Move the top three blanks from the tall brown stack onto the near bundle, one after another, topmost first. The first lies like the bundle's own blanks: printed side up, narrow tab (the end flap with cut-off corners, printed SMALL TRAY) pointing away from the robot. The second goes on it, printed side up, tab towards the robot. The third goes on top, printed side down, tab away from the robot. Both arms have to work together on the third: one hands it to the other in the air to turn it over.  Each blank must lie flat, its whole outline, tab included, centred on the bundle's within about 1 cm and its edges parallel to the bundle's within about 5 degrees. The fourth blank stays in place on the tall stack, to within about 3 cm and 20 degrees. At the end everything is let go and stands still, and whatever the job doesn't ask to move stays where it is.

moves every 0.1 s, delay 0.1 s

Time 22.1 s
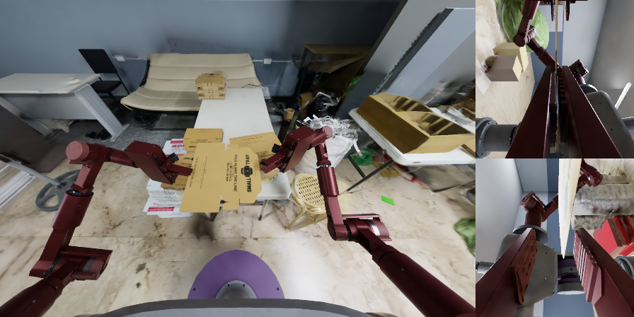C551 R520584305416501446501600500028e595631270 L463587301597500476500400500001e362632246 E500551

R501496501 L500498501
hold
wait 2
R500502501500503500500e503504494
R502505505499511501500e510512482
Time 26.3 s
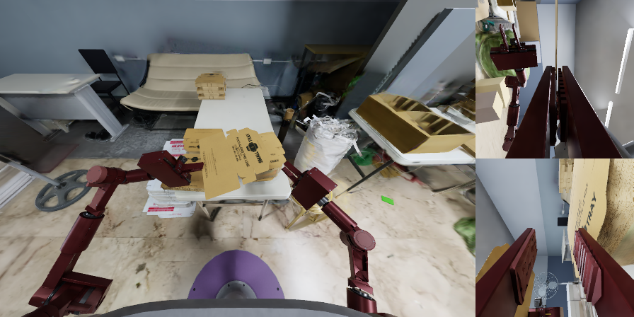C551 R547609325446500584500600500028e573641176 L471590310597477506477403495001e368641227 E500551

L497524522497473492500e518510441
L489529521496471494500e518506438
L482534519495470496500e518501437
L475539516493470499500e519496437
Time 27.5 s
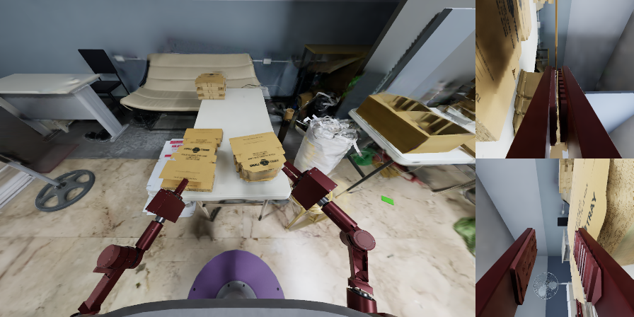C551 R547609325446500584500600500028e573641176 L440634321534494594496400495001e388634162 E500551

L487512493496494504500e504493488
L494504497498497499500e502497494
L498501499
hold
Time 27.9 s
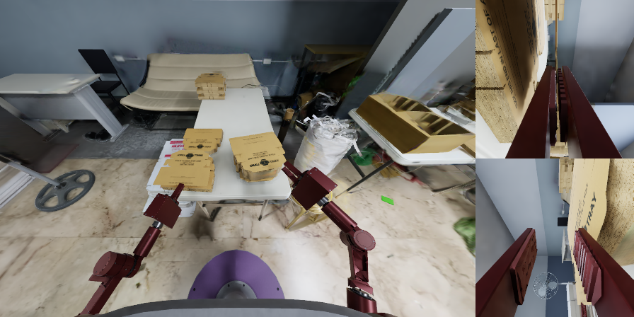C551 R547609325446500584500600500028e573641176 L435638318526500596499400500001e390631158 E500551

Le496500500
Le495500501
hold
hold
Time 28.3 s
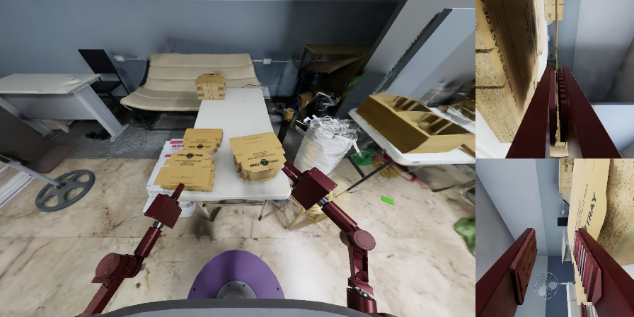C551 R547609325446500584500600500028e573641176 L436638318526500596500400500001e390631157 E500551

hold
hold
hold
hold
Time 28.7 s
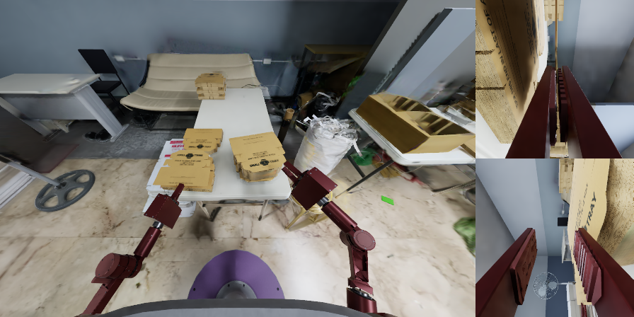C551 R547609325446500584500600500028e573641176 L435638318526500597500400500001e390631157 E500551

hold
R499504501 L501505500500501500500
R498509502 L502511500500502500500
R497511502 L503514500500502500500
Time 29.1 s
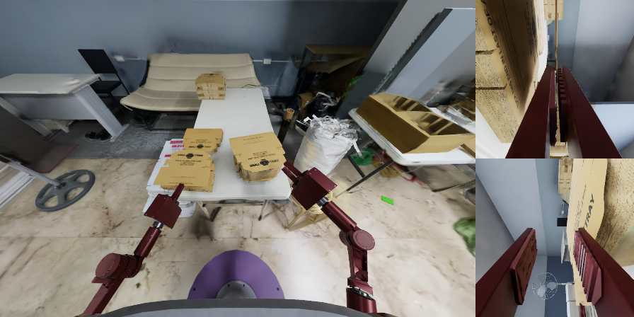C551 R548610325447500585501600500028e573641176 L436639318527499596500400499001e393631157 E500551

R497511502e512502498 L503514499500502500500
R497510502e514502498 L502512499
R497511502500499500500 L501510500
R497512503 L500509501e510501501
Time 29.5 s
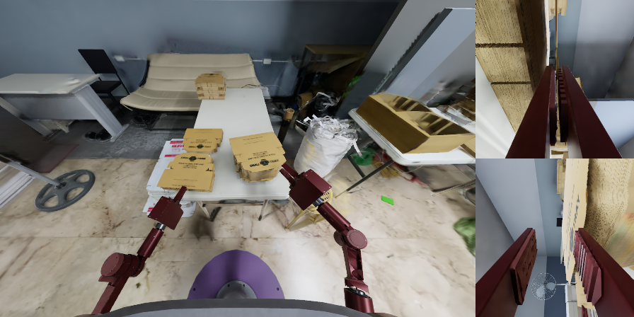C551 R546614326447500585501600501028e576641175 L437645318529500596500400499001e403632156 E500551

R496513503 L500508501e506501502
R497509502 L500505500
R496504506 L500503500
R494501510 L500502500
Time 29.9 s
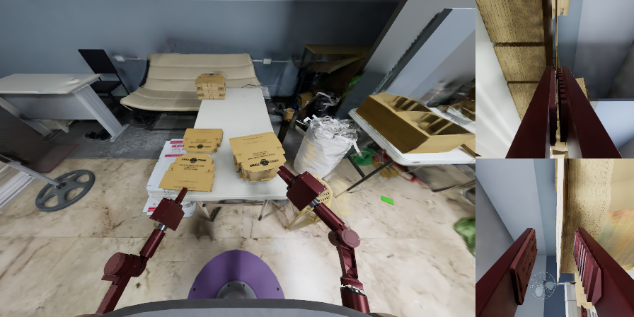C551 R545619327446500584500600500028e576641176 L437648318529500596500400500001e407632156 E500551

R492500512 L500502500
R495501507e504504508 Le495501501
R499500502500500500472e507502503 L500500500500501500524e494501501
R501500500500500500472 L500500500500501500524
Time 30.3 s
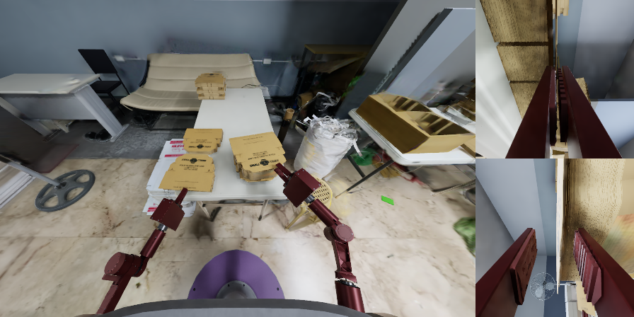C551 R543619331446500584501600501018e576642179 L437649318529500596500400500007e407632156 E500551

R500499500500500501492 L500500500500500501510
hold
hold
hold
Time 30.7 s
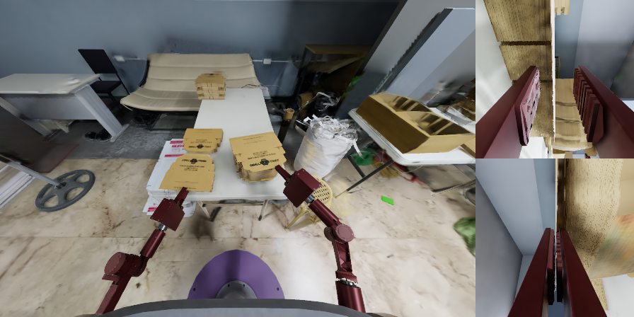C551 R543619331446500584500600501001e577643179 L437649318530500595500400500024e407632155 E500551

R500497500 L500500494
R500494500 L501500488
R500494501 L501500490
R500497501 L500500495500500500476
L500500499500500500476
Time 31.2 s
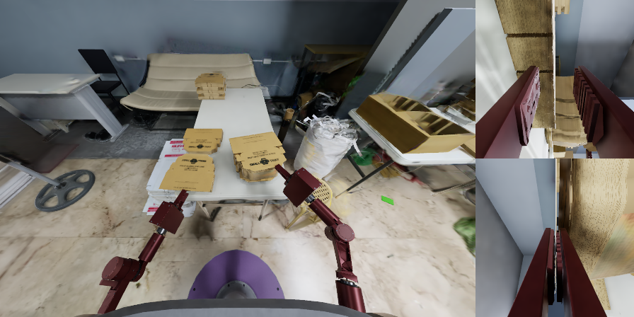C551 R543618331446500584500600500001e577643179 L437649314530500595501400500014e410630153 E500551

L500500500500500500495e495501501
hold
hold
hold
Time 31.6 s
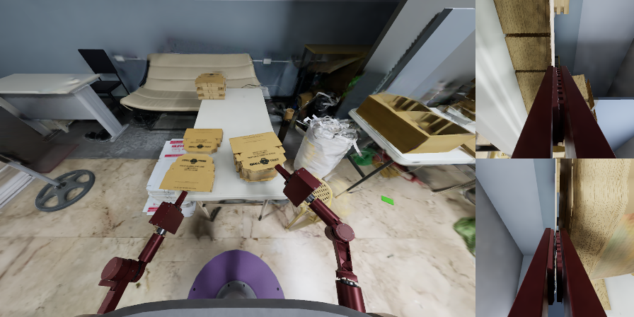C551 R543618331446500584500600500001e576643179 L437649314530500595501400500000e409630153 E500551

R500495500 L501500506
R500490500 L501501512
R500492500 L500500510
R500492500 L500499507
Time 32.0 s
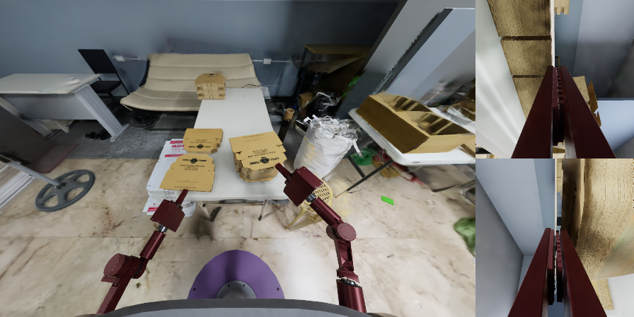C551 R543615331446500584499600500001e576643180 L437649317530500595500400500000e407631155 E500551

R500489500 L501500507
R500488500e505503505 L500497500500500500520
R500491500e506503504 L499494492500500500520
R500493500 L499495489500500500509
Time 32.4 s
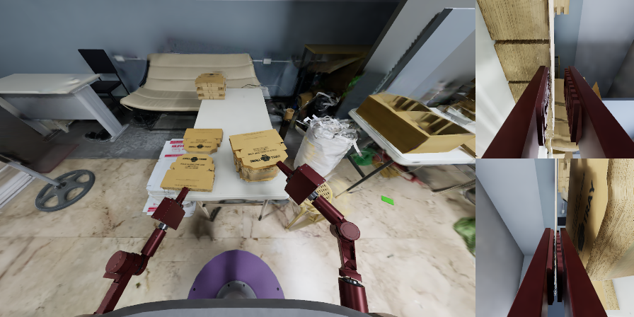C551 R543612331446500584499600500001e576644181 L437648318530500595500400500015e405632156 E500551

R500495500 L500497492
R500493500 L500493494500500500524e489496495
R500490500 L500489494500500500524e482496496
R500488500 L500488494500500500507
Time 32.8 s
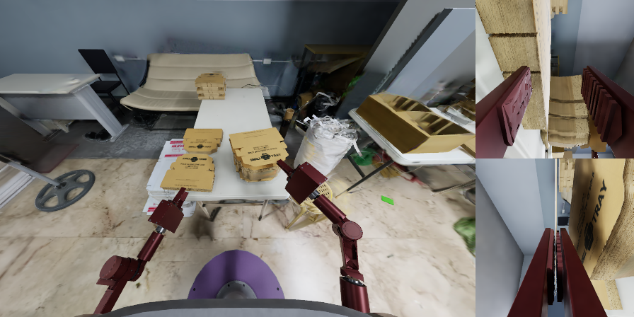C551 R543609331446500584499600500001e577644183 L437645315530500595500400500040e404630153 E500551

R500492500 L500491496
R500492500 L500491496
R500490500 L500489495
R500488500e503503508 L500487495
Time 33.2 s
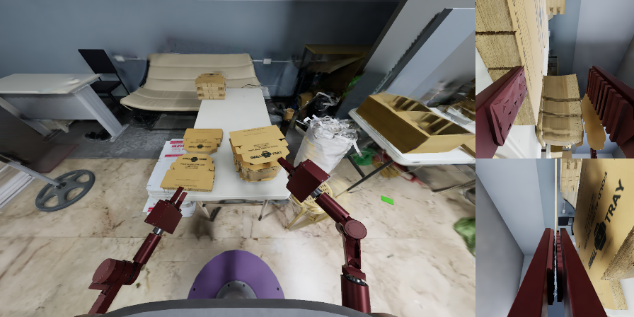C551 R542605331446500584499600500001e576644184 L437641313530500596500400499044e399628152 E500551

R500490500e505503507 L500489496
R500495500 L500495498
hold
hold
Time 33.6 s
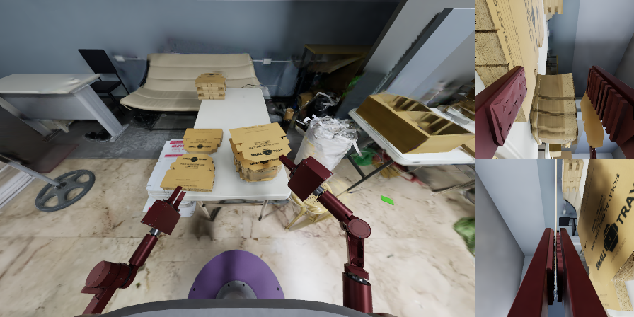C551 R543602331446500584499600500001e576645186 L437637312530500595501400499044e394627151 E500551

hold
R488502507e495501506
R460507519e481501517
R435505525500498500500e470500524
R442500519e474499521
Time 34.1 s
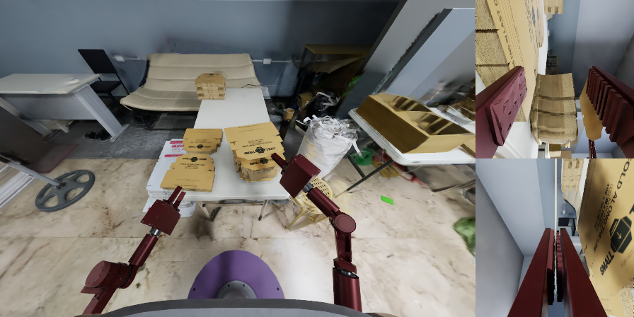C551 R532604336446500584500600500001e573645189 L437637312530500595501400499044e394627151 E500551

R473497508e487499510
R494499502
hold
hold
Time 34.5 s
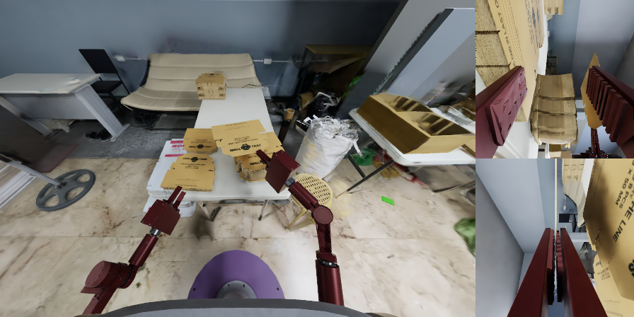C551 R521603339445499583500600500001e567645194 L437637312530500595501400499044e394627151 E500551

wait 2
L502498502e499502502
L507493508501499498500e499507509
L514485516502499496500e500514518
L521478523502499492500e499520528
L529473528503498492500e502524537
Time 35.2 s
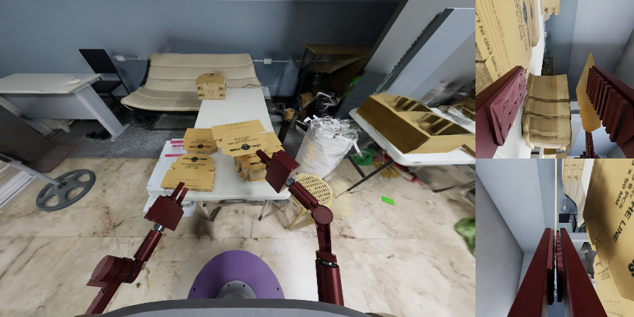C551 R521603339445499583500600500001e567645194 L441633316528497596496400498044e394631157 E500551

L536468530503498493500e502527546
L541463529503499494500e501527554
L547462527502501492500e501526560
L552462522501502493500e502523566
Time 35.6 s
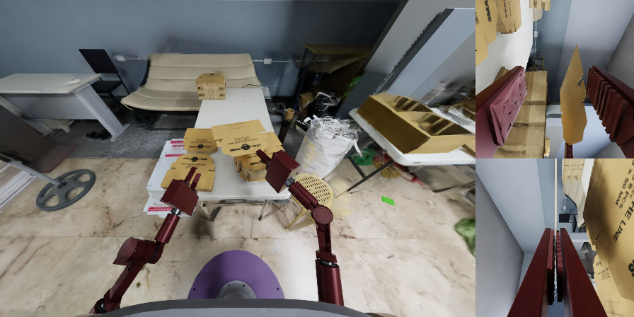C551 R521603339445499583500600500001e567645194 L457620328526491596485401495044e394641176 E500551

L555464517500503495500e503518570
L557468511500503498500e503513573
L556472505499503501500e503507574
L552477499499504503500e503501573
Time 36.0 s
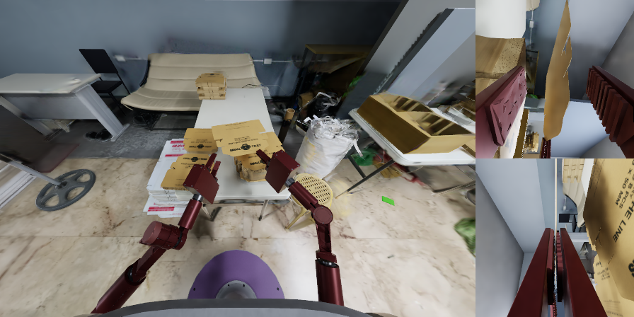C551 R521603339445499583500600500001e567645194 L480607334529491595479402497044e396648205 E500551

L548483495500504504500e503495569
L541490494500503507500e504491565
L534494493500502508500e504488560
L526498493500501508500e504486553
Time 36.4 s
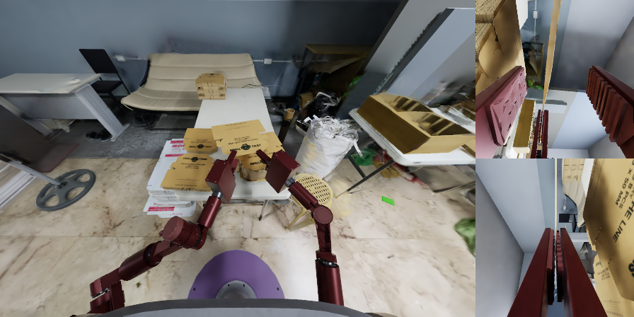C551 R521603339445499583500600500001e567645194 L499602332534495594486401499044e397646232 E500551

L520501493500500508500e504485544
L513501495500500507500e503487535
L508501497501500506500e502489525
L504501499501500504500e501493515
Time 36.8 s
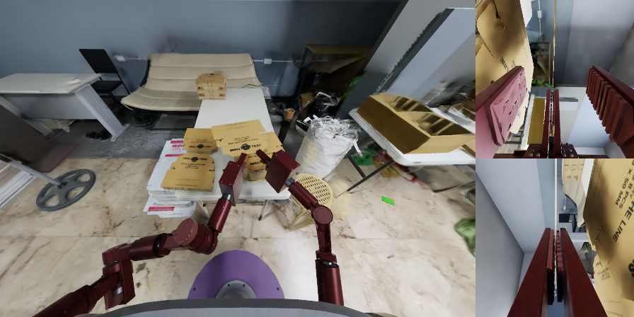C551 R521603339445499583500600500001e567645194 L506603329534499594497400500044e398641249 E500551

Le501497506
hold
hold
hold
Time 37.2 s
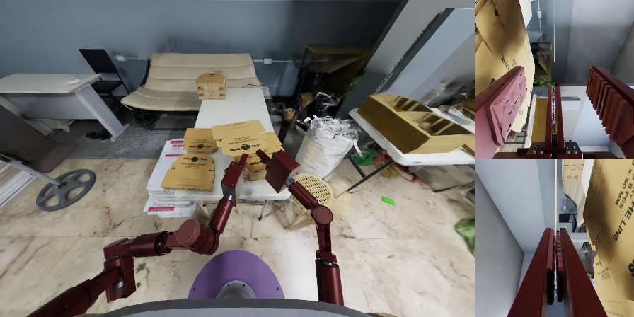C551 R521603339445499583500600500001e567645194 L507603329534499594499400499044e398639252 E500551

hold
L501500506
L502500512
Re513504503 L501500511
Re516505504 L502500511500499500492
L504500511500499500492
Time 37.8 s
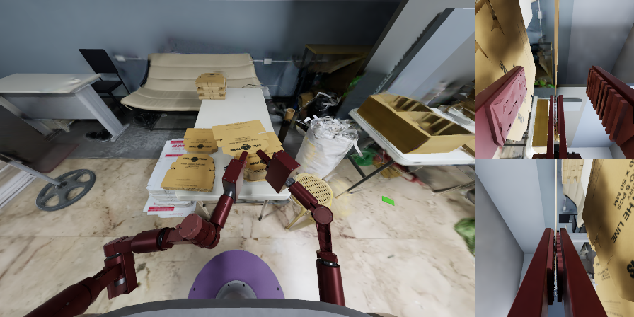C551 R521604339445500584499600500001e569646194 L507604333534500594500400499042e398639254 E500551

L505499511
L503499508
Re512504503 L501499504500500500463e502502497
Re511503503 L501500501500500500463e502503495
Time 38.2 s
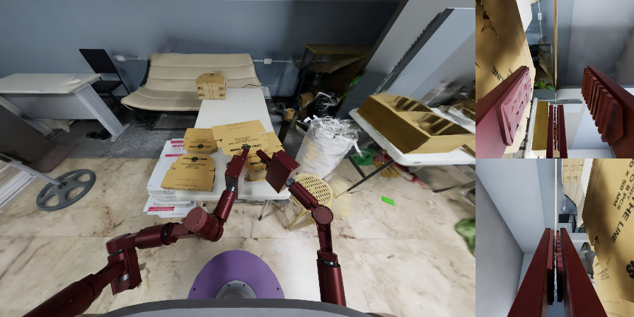C551 R521604339445500583500600500001e570646195 L508603337533499594500400499026e400638256 E500551

L501501500500500500484
hold
hold
hold
R500499500500500499528
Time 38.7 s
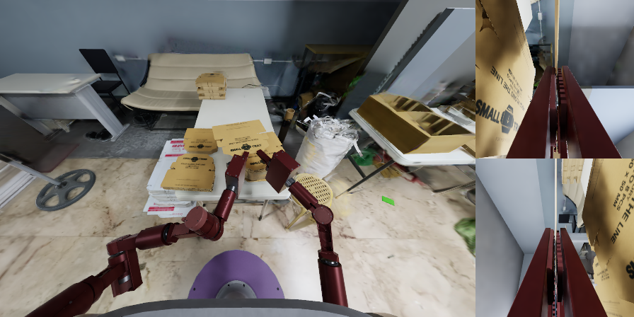C551 R521604339445500584500600500001e572647195 L509604337533500594500400500001e400638255 E500551

R500499500500500500528
R501500500500500500512
hold
hold
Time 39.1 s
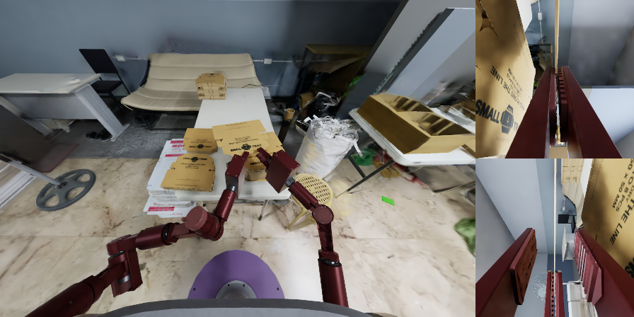C551 R521604339445500584500600500028e573647195 L509604337533500594500400499001e400638255 E500551

hold
R502499496
R504499494
R504499493
R504500493
R503500496
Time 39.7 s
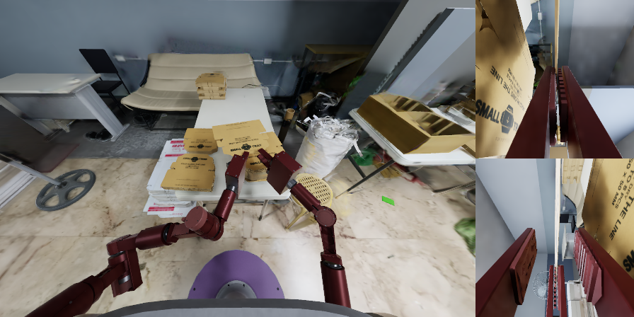C551 R522603337445500583501600500028e574647194 L509604337533500594500400499001e400638255 E500551

R503495497 L499496500
R503489496e502501502 L500492500
R503487495e502501502 L500491500
R503487495 L500490500e505501498
